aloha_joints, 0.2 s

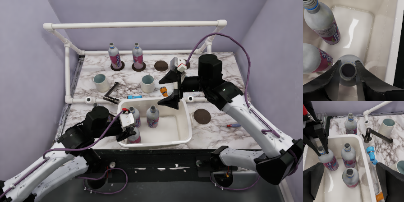R joints 31 70 70 -19 -52 -16, 228 -19 330, 8 98 -19, 100 -8 -1, 92. L joints -46 36 35 -29 24 14, 124 98 185, 26 -85 -46, -96 -29 -1, 26. Camera -112 25 855, 49 -1 -87, -2 -100 0
[-0.802, 0.627, 0.615, -0.514, 0.427, 0.239, 0.29, 0.533, 1.226, 1.214, -0.325, -0.915, -0.282, 0.99]

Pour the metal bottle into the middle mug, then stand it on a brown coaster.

[-0.800, 0.712, 0.859, -0.716, 0.457, 0.246, 0.21, 0.533, 1.226, 1.214, -0.325, -0.915, -0.282, 1.00]
